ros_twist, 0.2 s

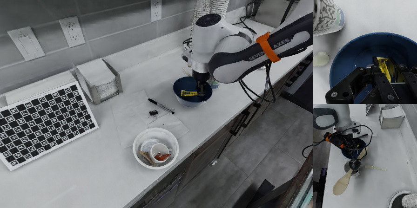R 566 111 50, 3 -22 -98, -71 68 -18, 23. Camera 256 618 570, 53 -43 -73, -63 -78 1

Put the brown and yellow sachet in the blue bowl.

twist: {linear: {x: -0.001, y: -0.005, z: -0.026}, angular: {x: 0.00, y: 0.00, z: 0.00}}
gripper: {position: 0.000}
